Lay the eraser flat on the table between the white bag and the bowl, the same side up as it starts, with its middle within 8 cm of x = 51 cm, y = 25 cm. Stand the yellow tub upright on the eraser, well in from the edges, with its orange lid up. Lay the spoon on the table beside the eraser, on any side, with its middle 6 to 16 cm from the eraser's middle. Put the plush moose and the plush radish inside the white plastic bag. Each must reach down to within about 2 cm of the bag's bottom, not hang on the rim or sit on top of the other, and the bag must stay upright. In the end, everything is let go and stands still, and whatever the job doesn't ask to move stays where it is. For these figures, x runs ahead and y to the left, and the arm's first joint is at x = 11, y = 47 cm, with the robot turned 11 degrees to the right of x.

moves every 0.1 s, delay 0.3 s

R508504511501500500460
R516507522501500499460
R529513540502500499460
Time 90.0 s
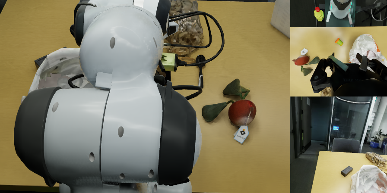C547 R495695427493599486400494507088e489597321

R541518554502500498464
R550520566502500498474
R554522572501500498484
R556523575501500498493
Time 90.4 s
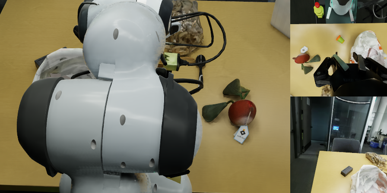C547 R498697433494599489400495508060e489596326

R556524576501499498500
R556524577501499498500
R555523577501499498500
R555523577502499498500
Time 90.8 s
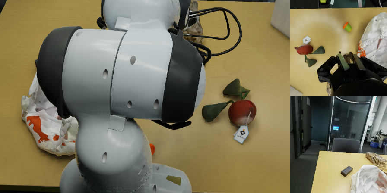C547 R512703451495600493400496509039e492593346

R554523578502500498500
R553523578503500498500
R551523578503500499500
R545520569
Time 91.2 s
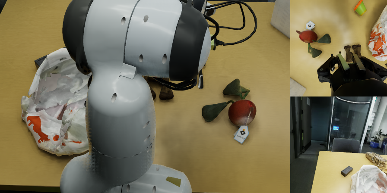C547 R527710471498600496400498509039e497596368

R539517560502499500500
R526511543
R515504527
R507499516
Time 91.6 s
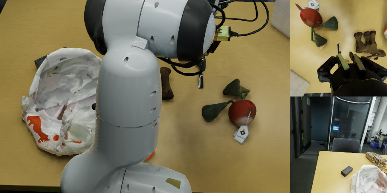C547 R540717489500600499400501510039e501603386

R503496509
R502495506
R502496504
R502497503
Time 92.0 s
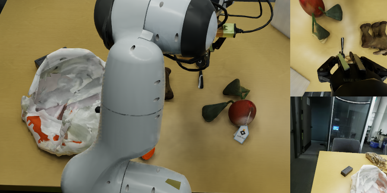C547 R545720497501600500400501509039e503608393

R502499501
hold
hold
hold
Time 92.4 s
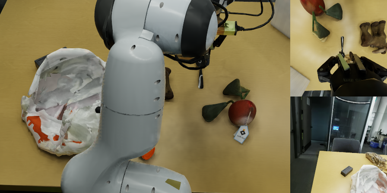C547 R545719498500600500400500509039e504608394

hold
hold
hold
hold
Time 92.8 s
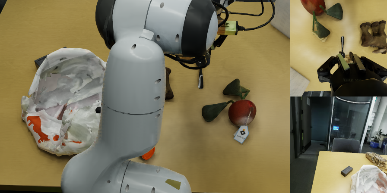C547 R545719498500600499400500509039e504609394

R501516499
R502532498
R502545498
R503553499
R502549499
R501541500
R500530500
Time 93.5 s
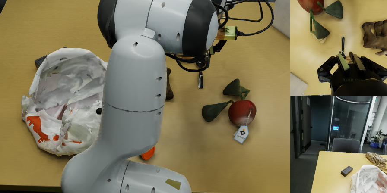C547 R546726498499600498400500509039e505611397

R499522500
R498515500
R498511500
R498507499
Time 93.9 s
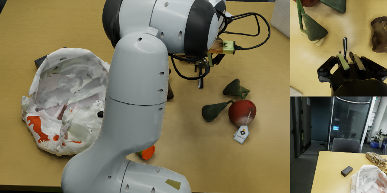C547 R547738497500600497400500509039e506616402

R498504499
R497503499
R497502499
R497502499
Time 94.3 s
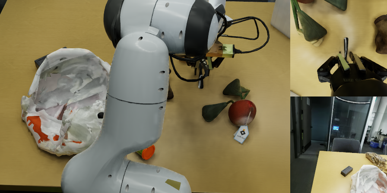C547 R547741498500600497400500509039e506617403

R497502498
R497501498
R498499498
R498497498
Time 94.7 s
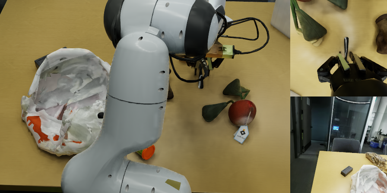C547 R547742498500600499400500509039e506617403

R498497498
R499497498
R499497498
R500497499
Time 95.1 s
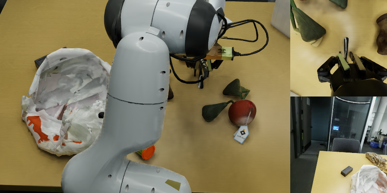C547 R546743498500600500400500509039e506617403

R500498499
hold
hold
hold
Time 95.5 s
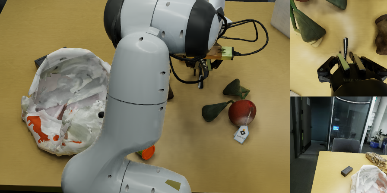C547 R546742497500600500400500509039e506616402

hold
R500499500500500500461
R500498500500500500461
R500498500500500500463
R500498500500500500473
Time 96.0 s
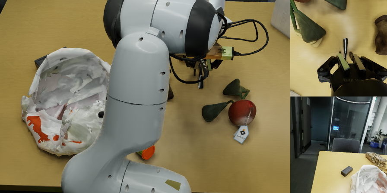C547 R546742497500600500400500509038e506616402

R500498500500500500483
R500499500500500500487
R500494500500500500487
R500490500500500500487
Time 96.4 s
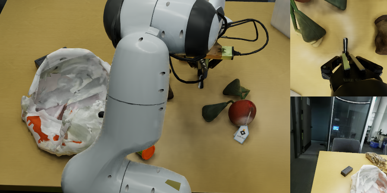C547 R546741497500600500400500509013e506616402

R499480496499496500490
R498473492499491500490
R496474482499481500490
R495477474499473499490
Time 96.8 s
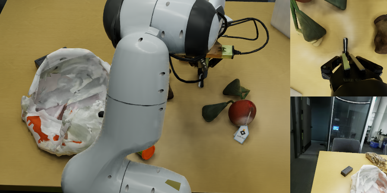C547 R546740498500600501400500508013e506615401

R494487467498468499490
R494494464498465499490
R494504465499465499490
R495512468500466498490
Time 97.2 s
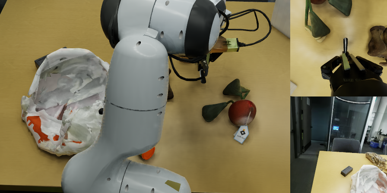C547 R545733495499600501401499490013e506611397

R497518476500474498490
R498521483500482498490
R500519492500489498490
R502516498501494498490
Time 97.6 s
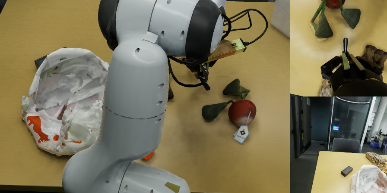C547 R543734485498600499410498457013e506607391

R504513501501497498490
R505512503
R506510504
R506508505
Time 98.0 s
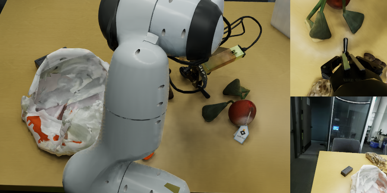C547 R541739481498600499415498447013e506607390

R506507506
R506506506
R505505505
R504504505
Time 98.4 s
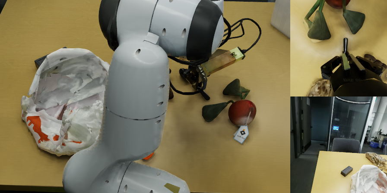C547 R541740481499600500416499446013e506607390

R503501505
R502500504
R501500503
hold
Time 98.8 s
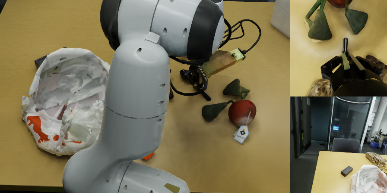C547 R542742481500600500416500445013e506608391

hold
hold
hold
hold
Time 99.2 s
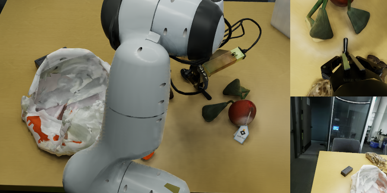C547 R543742482500600500416500445013e507608392

R499499499499500500540
R499499499499500500540
R499499499499500500540
R499499499499500500540
R500492499500500500540
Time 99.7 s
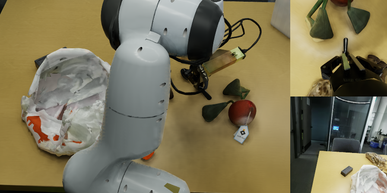C547 R543742482500600500416500445018e507608392

R500485500500500500537
R498472500500499500528
R496459499500498500518
R480447501500486500510
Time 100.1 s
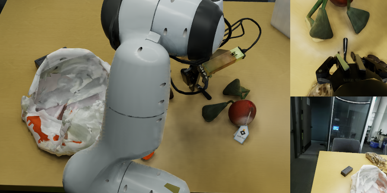C547 R543741482500600500416500446055e506608392

R465440502500474500500
R448445505501461500500
R439452506501453500500
R435461506500449500500
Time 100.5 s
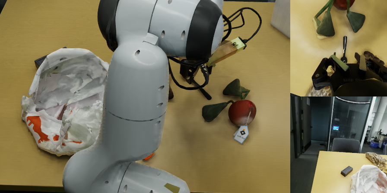C547 R541732484501600499419500441078e505606389

R435466505500448500500
R442471504500452501500
R450474504500456501500
R469482501500470500500
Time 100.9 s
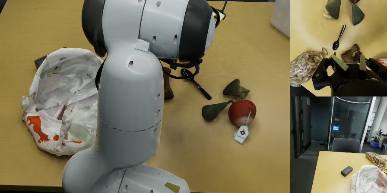C547 R523718488501600500452500412078e500601382

R484489499500482500500
R495494497500491500500
R500496496500494501500
R500497497500496501500
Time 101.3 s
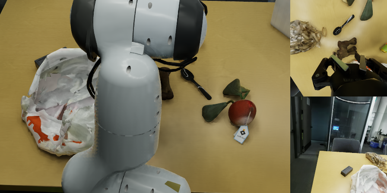C547 R509712490501600500488500401078e496600380

R500496497501496501500
R500496497
R499497497
R498498497
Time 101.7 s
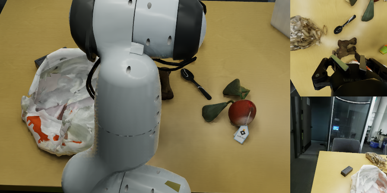C547 R508712490501600499493499400078e496600380

R497500497
R496501497
R497502497
R498502497
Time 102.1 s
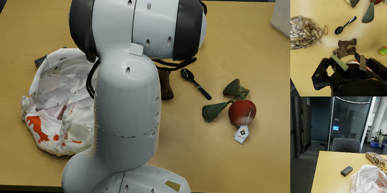C547 R509710490501600500495500400078e496599379

hold
hold
hold
R500500502
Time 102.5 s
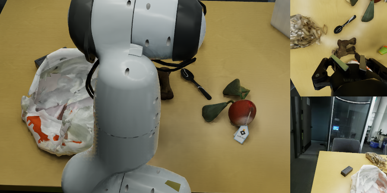C547 R508711489500600500495500400078e496599379

R500500503
R500500502
R500500502
R500501502
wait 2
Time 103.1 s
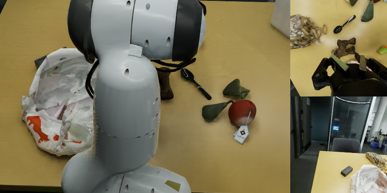C547 R508711489500600500495500400078e496599378

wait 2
R501516501
R501532501
R502546501
R502555502
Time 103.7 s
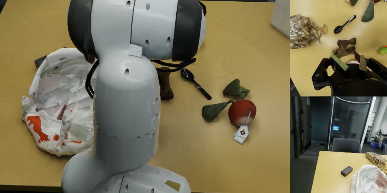C547 R508711489500600501495500400078e496599379

R503555503
R503551503
R503542504
R503534504
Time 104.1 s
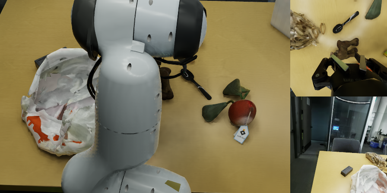C547 R508722488499600501495501400078e497601382

R503526504
R503520504
R503516503
R503513503
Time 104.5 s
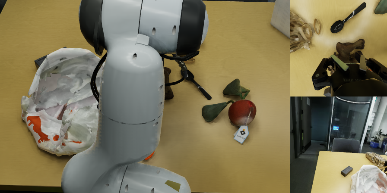C547 R508734488498600501494501400078e499604388

R503509503
R503507503
R503505503
R503504503
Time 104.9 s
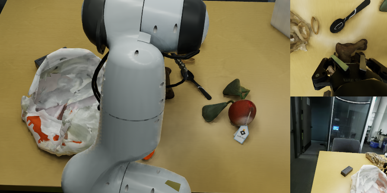C547 R508738489498600501495501400078e499606391

R503504503
R503504503
R503503503
R502503503
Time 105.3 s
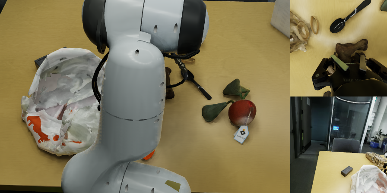C547 R508739489498600501495501400078e499606391

R502502503
R501501503
R501500503
R500500502
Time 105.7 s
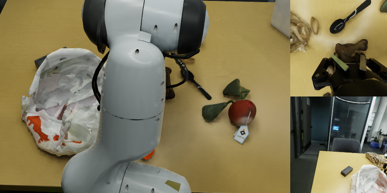C547 R508740489500600500495500400078e499606392

hold
hold
hold
hold
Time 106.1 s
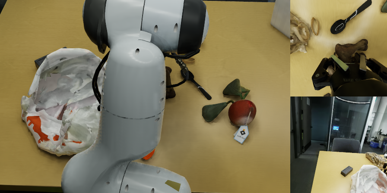C547 R509740489500600501495501400078e499607392

R499499499499500500460
R499499499499500500460
R499499499499500500460
R499501498499500500460
R500503495499500500460
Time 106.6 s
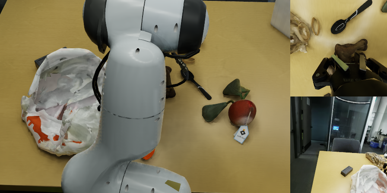C547 R509740490500600501495501400070e499607392

R501503495499500500460
R501498495499500500460
R501494495499500500460
R499481495
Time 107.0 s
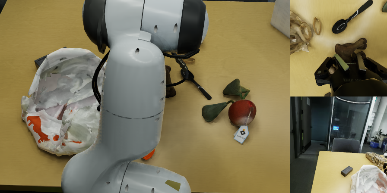C547 R508739490500600501495501400059e499607392

R497469495500499501490
R489449496501497502490
R482431498503495504490
R471417498505493507490
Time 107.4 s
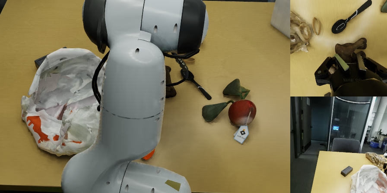C547 R508738490500600500495500400058e499606391

R464410497507491509490
R460410494507490509490
R459412492508489509490
R455419486508488510490
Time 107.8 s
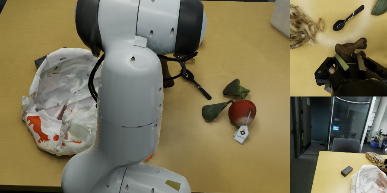C547 R504724490498600501497500400058e497602384

R450425481509488510490
R444443468509488510490
R440459457510488510490
R438481445510488509490
